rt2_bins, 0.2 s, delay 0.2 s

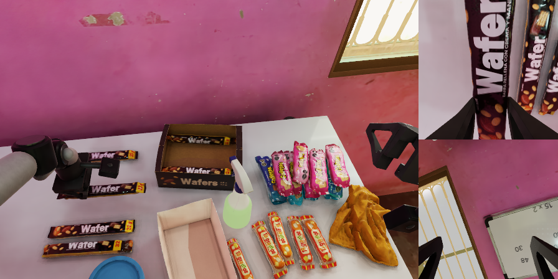R 281 -266 415, 92 2 -39, 12 93 34, 89. L 451 324 97, 0 -1 -100, -100 5 0, 32. Camera 11 62 778, 64 -8 -77, -13 -99 0

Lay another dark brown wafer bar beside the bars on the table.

0 128 128 128 128 128 128 3 124 133 117 128 128 128 174
